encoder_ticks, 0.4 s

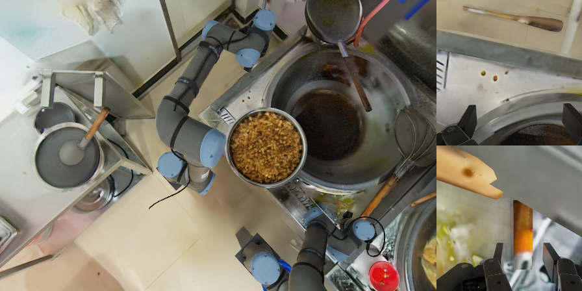R joints -91 -96 -136 -33 81 60, 408 -476 30, 9 -16 -98, -88 -48 0, 43. L joints -70 -103 -85 -82 90 -82, 595 371 267, 1 0 -100, 98 19 1, 87. Camera 60 48 1380, 13 14 -98, 73 -69 0
1018,953,502,1676,2969,2730,43,1251,879,1083,1110,3072,1116,87

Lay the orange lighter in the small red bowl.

1012,936,500,1693,2975,2720,43,1251,879,1083,1110,3072,1116,88
